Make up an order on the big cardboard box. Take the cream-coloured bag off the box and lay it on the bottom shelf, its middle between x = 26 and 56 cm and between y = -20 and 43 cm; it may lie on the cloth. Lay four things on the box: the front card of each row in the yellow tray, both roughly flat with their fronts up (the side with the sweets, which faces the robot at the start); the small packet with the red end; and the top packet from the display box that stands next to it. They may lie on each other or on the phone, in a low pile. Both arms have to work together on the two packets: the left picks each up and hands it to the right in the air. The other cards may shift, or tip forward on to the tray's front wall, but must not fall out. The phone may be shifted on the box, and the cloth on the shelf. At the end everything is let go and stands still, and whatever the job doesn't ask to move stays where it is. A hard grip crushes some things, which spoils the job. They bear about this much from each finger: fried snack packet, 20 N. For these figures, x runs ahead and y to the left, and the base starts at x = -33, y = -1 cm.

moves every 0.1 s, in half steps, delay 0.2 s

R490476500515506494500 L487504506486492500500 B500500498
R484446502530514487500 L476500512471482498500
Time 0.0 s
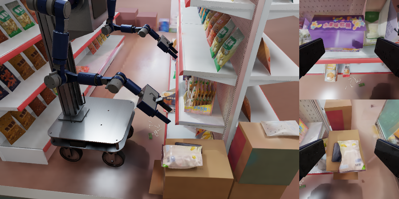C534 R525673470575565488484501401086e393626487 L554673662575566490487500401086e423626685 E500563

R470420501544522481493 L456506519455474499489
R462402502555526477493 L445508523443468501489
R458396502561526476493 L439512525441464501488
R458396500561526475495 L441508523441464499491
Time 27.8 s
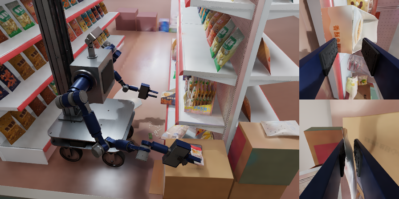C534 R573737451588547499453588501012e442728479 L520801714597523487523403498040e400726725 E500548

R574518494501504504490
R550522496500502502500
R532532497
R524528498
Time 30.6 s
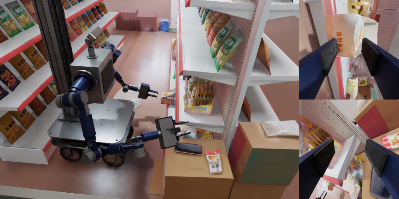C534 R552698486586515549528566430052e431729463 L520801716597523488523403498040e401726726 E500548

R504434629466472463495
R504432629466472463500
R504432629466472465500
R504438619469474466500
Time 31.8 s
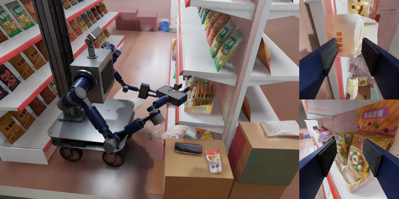C534 R553671539565506576576500435044e454714474 L520801716597523488523403498040e402727725 E500548

hold
R515500504500486500500 L518502497
R529498508502472500500 L538502494500500498500
R538494508502466502500 L547500493
R540494510502464502500 L548500495
R535494507502478500500 L534500497
R531496503502492502500 L522500497
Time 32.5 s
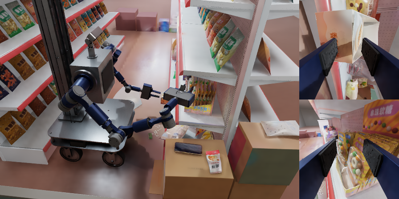C534 R561671540546506589589500454044e462703476 L529801715597522488522402497040e406729725 E500548

R533502501 L516500498
R535502501 L516500498
R522512501 L516500498
R510524500 L516500498
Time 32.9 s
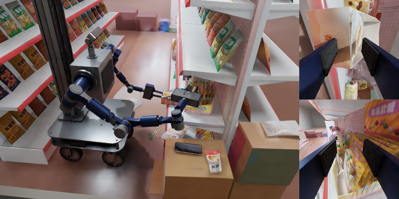C534 R568672541543506590590501457044e468693479 L533801714597522488521402497040e410730724 E500548

R504532499 L510500500
R500532500
R500520500
R500508500
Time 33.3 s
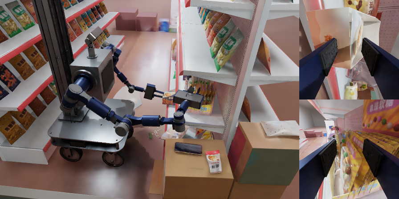C534 R569676541543505590590501457044e469691480 L534801714597522488521402497040e411730724 E500548

hold
hold
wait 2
R488502502500498498484 L480490501
R478502503500498498484 L462478504500500502500
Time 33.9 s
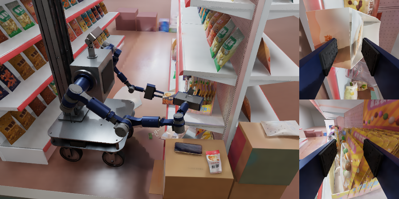C534 R569678541543506590590501457044e468693480 L534801714597522488521402497040e409730724 E500548

R478504501500498500477 L472444502503500522500
R480504501498500500481 L493420497503500536500
R488500500500500498490 L495438495502500524500
R498502500500500500493 L509454480501500522500
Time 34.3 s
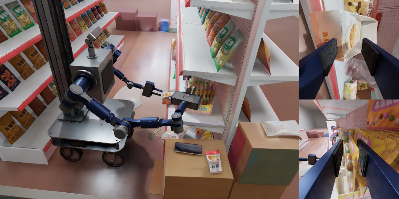C534 R564677542541505591591500459019e467696480 L531789714593534488534406496040e399728721 E500548

R500502500500500500493 L515462481501500520500
R500500500500500500493 L531434475504498524500
R500480500 L528446471504500528500
R500462500 L531448479503498518500e563528476
